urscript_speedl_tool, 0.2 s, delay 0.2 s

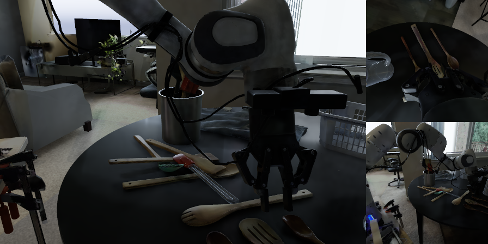R 155 286 393, 3 91 -42, -100 2 -3, 34. Camera 373, 0 34 94, 100 0 0

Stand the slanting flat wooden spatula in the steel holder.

speedl(in_tool([-0.116, 0.120, -0.093, -0.52, -0.08, 1.15]), a=5)
rq_move(157)
